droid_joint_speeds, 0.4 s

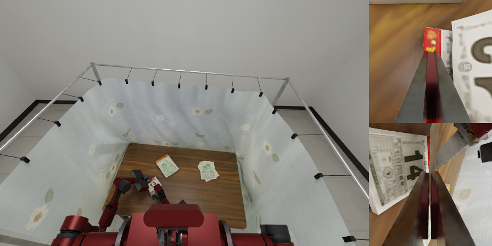R joints 102 -113 -128 -82 -17 48 -81, 373 155 82, 71 47 -52, 44 28 85, 1. L joints -88 -91 113 -121 -19 84 29, 457 219 37, 38 -54 -75, -82 -58 0, 0. Camera -66 -11 1236, 69 -2 -72, 0 -100 3

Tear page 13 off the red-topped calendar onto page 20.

[-0.02, -0.02, 0.00, -0.14, 0.01, 0.13, -0.06, 1.00, -0.04, -0.01, 0.02, -0.08, 0.01, 0.11, -0.06, 1.00]
